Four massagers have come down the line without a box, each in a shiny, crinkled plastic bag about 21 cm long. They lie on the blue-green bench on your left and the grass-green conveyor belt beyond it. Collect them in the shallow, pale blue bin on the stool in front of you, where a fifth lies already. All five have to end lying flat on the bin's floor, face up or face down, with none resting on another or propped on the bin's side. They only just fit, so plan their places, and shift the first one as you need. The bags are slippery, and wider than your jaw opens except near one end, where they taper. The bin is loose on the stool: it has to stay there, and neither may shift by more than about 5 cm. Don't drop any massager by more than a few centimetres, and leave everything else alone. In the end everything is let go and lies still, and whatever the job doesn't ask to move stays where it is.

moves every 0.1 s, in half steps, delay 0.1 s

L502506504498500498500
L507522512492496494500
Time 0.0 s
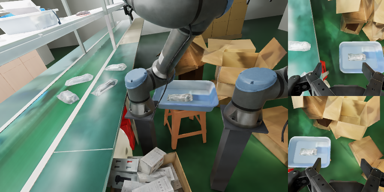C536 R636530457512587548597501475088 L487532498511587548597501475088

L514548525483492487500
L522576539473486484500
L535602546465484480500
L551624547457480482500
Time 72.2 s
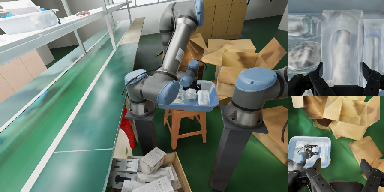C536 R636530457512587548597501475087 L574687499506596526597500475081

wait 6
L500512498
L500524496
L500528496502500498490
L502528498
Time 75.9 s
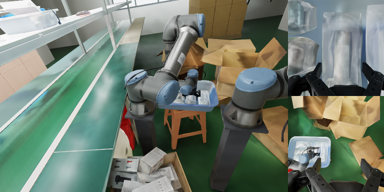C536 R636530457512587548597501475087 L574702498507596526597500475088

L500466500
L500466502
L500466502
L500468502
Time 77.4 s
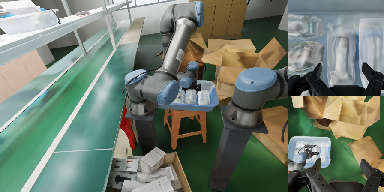C536 R636530457512587548597501475087 L573686500507596526597500475088

L451338517492500502500
L442338503494500502500
L441352491494500500500
L449384485
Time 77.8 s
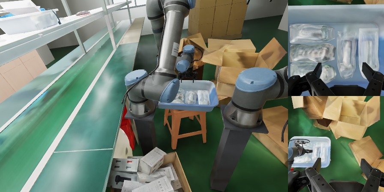C536 R636530457512587548597501475087 L564658502505597522597500475088

L465426486
L484468493
L496492498
hold
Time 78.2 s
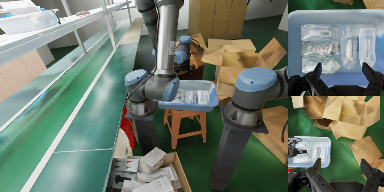C536 R636530457512587548597501475087 L559645500505598521597500475088

hold
hold
hold
hold
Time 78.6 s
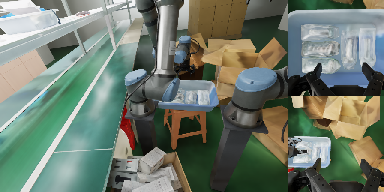C536 R636530457512587548597501475087 L559645500505598521597500475088

hold
hold
hold
hold
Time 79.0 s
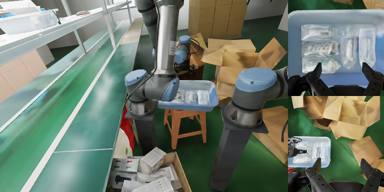C536 R636530457512587548597501475087 L559645500505598521597500475088

hold
hold
hold
hold
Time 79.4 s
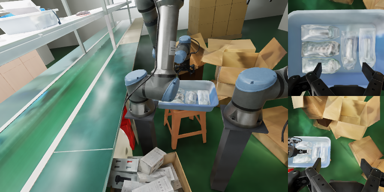C536 R636530457512587548597501475087 L559645500505598521597500475088

done
